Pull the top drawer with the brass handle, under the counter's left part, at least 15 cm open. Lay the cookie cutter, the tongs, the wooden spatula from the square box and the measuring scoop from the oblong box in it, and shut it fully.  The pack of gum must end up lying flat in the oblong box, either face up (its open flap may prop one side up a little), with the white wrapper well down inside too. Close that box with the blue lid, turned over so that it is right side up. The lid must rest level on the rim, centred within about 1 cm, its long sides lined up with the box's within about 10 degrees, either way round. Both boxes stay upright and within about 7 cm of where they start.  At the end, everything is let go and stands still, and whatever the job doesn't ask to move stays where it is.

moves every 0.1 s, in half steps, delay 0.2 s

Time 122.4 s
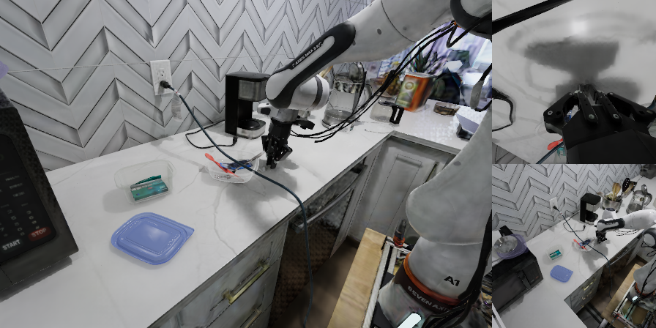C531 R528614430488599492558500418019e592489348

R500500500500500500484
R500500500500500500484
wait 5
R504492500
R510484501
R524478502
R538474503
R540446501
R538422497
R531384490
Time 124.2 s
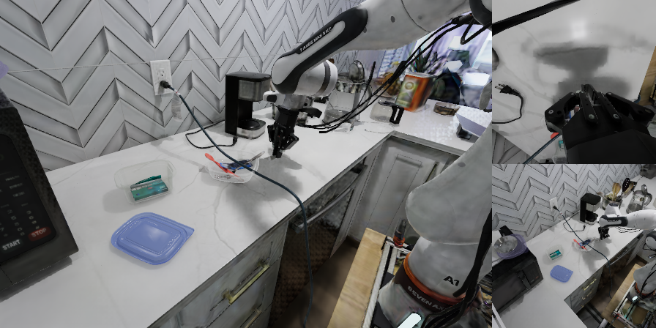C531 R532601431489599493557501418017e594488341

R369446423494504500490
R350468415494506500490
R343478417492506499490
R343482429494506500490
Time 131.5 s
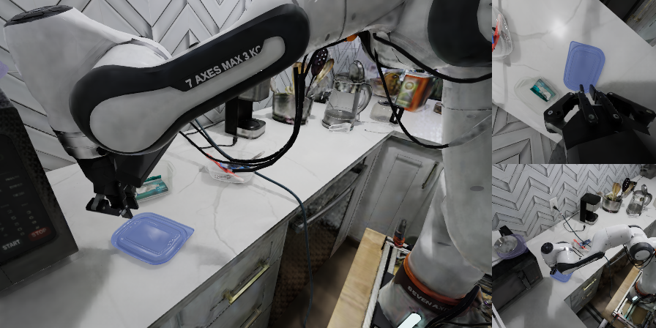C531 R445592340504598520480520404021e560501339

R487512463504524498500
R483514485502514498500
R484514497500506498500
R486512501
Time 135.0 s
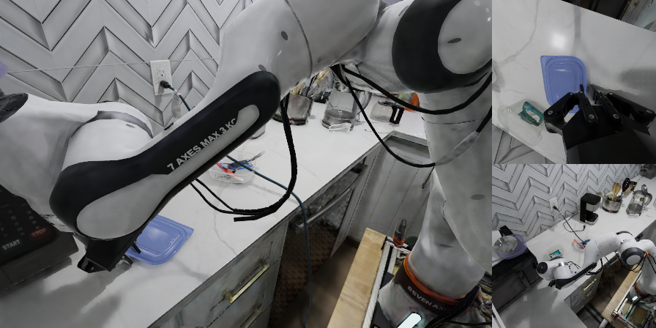C531 R447612331513596525462528412021e550509337

R492516495498500506492
R498518496
R500518496498500502495
R504520498
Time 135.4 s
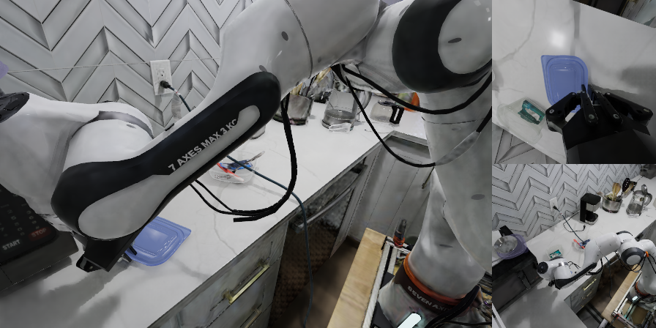C531 R445612331511596525461527412011e550509337

R508518501
R508518501
R508518501
R508518501
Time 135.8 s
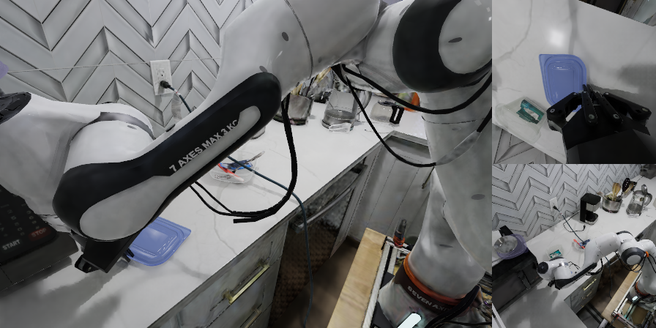C531 R444612330509596525461526412008e551509337

R508518501498500498493
R508518501498500498493
R508518501498500498495
R508518501
R508516501
R508516501
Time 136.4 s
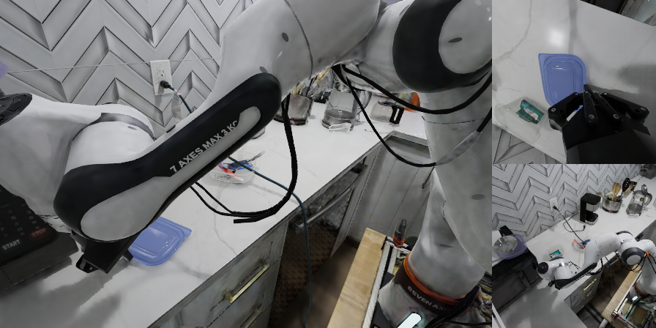C531 R444612330509596525461526412001e551508337

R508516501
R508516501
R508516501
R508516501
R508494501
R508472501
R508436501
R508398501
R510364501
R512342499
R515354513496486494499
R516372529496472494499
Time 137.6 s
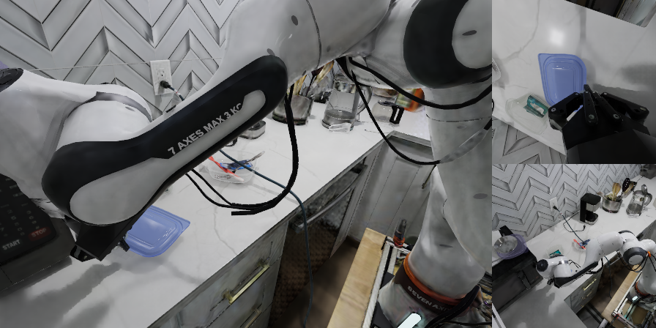C531 R444603331508596525460526412001e553506336

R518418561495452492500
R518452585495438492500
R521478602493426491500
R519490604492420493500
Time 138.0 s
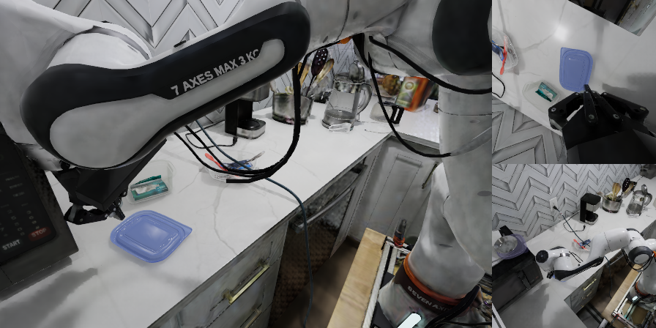C531 R443587336505596526472527408000e558502336

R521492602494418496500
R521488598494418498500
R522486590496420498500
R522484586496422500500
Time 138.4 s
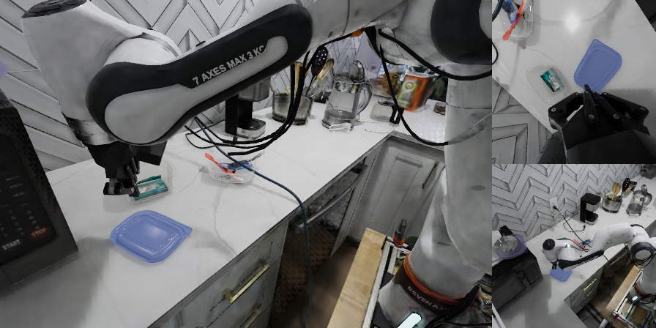C531 R444589354498597524509525403000e563499341

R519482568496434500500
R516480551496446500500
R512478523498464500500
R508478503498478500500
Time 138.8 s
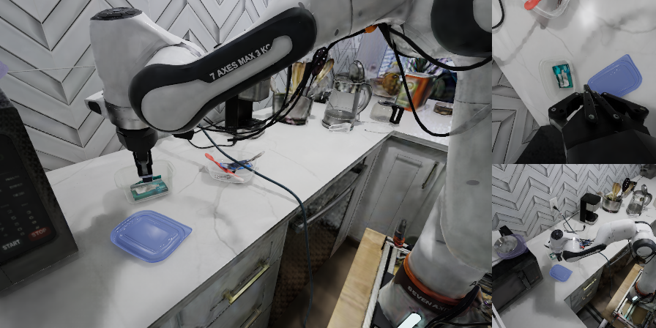C531 R445590369491597521541523412000e568497344

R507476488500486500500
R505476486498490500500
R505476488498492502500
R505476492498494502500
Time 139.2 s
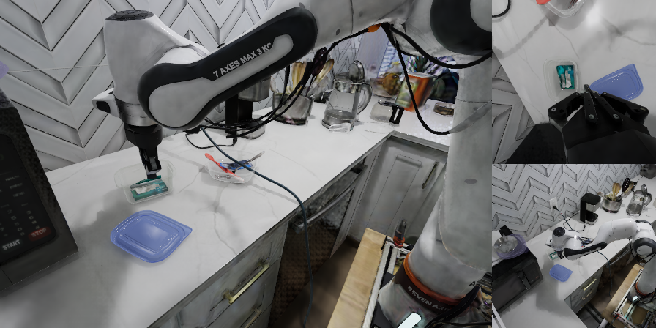C531 R446590372489597520549522416000e569497345

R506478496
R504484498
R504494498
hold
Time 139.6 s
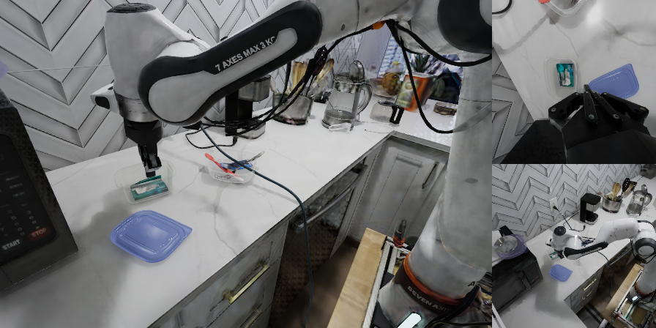C531 R446587371488598519551522417000e570496344

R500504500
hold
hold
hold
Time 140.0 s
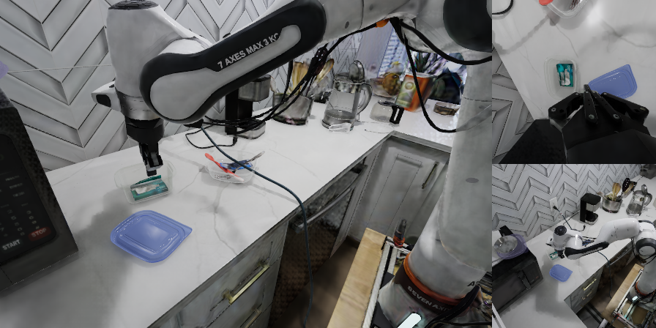C531 R447587371488598519552522417000e571495344

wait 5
R496502494500502500517
R495504488500504500517
R494508470500520500514
R493512451502534500505
